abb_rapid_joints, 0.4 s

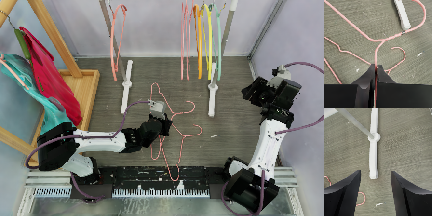R joints -31 55 55 -31 -28 7, 291 -377 258, 88 2 -47, -16 -93 -34, 49. L joints -69 84 39 21 -32 -33, 218 -44 139, 77 -53 -35, -43 -84 31, 3. Camera -169 -21 941, 49 1 -87, 0 -100 -1
T_ROB_R: MoveAbsJ [-30.7,55.5,54.6,-30.6,-28.1,7.0], vmax, fine, tool0;
T_ROB_R: g_MoveTo 48.8;
T_ROB_L: MoveAbsJ [-69.0,83.8,38.9,20.9,-31.6,-32.5], vmax, fine, tool0;
T_ROB_L: g_MoveTo 3.3;

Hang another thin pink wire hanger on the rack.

T_ROB_R: g_MoveTo 49.8;
T_ROB_L: MoveAbsJ [-72.1,79.1,37.3,31.4,-32.1,-32.7], vmax, fine, tool0;
T_ROB_L: g_MoveTo 0.0;
